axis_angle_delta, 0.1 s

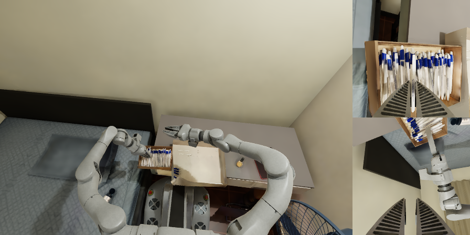R 592 109 353, 33 87 -36, -92 38 7, 22. L 541 238 65, 9 -41 -91, 4 -91 42, 9. Camera -45 3 1295, 62 4 -78, 9 -100 1

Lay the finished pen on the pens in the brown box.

right rotation: 0.74 -0.67 -0.03 0.1; gripper: 2.4
left position: -0.1 -0.1 -0.8; rotation: -0.38 0.47 0.80 0.3; gripper: 0.3
